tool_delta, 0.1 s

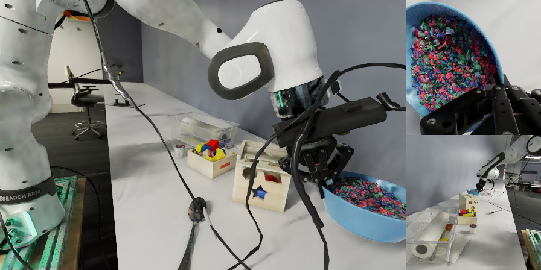R 245 215 338, 40 91 -9, -90 41 17, 3. Camera 360, 2 32 95, 100 -5 0

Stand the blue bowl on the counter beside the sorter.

R504506525504500502497
